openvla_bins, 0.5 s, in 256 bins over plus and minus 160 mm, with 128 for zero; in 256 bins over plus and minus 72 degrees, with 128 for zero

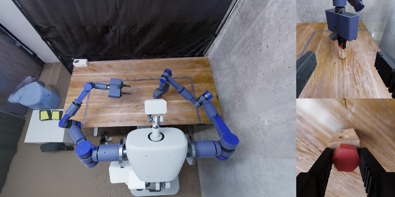R 107 -18 1202, 0 40 92, 76 -60 26, 24. L -152 -68 1047, 97 11 22, -2 92 -39, 55. Camera 1186, -1 -39 -92

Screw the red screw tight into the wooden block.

130 127 129 129 153 183 28 128 128 128 128 128 128 173
